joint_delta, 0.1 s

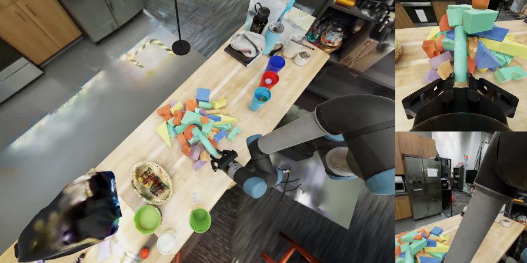R joints -139 -62 133 -186 -130 54, 396 305 54, 67 -28 -69, -39 -92 0, 28. Camera 407 477 917, 14 -26 -95, -88 -47 0

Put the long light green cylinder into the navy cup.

R515461507572529536472
